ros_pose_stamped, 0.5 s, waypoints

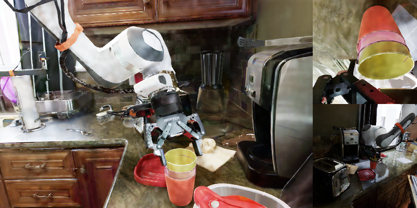R 485 -89 113, -10 -53 -84, 97 -23 3, 88. Camera 231 -399 365, 51 82 -27, 84 -54 -5
pose: {position: {x: 0.4851, y: -0.0889, z: 0.1127}, orientation: {x: 0.755, y: 0.593, z: -0.210, w: 0.186}}
gripper: {position: 0.0883}

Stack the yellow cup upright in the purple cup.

pose: {position: {x: 0.4904, y: -0.0610, z: 0.1843}, orientation: {x: 0.756, y: 0.592, z: -0.209, w: 0.185}}
gripper: {position: 0.0884}
